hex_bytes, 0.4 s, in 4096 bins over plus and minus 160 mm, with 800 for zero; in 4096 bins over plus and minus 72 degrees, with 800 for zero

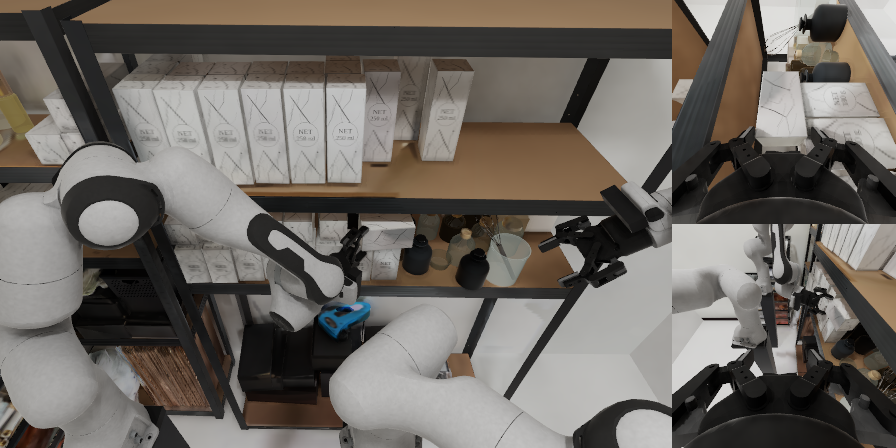R 425 548 502, -77 64 0, 1 1 100, 85. L 78 715 739, 60 3 80, -2 100 -2, 85. Camera 869, 0 66 75, 100 0 0

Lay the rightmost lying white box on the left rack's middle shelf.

8008008008008008000027FB8027FD800800800003
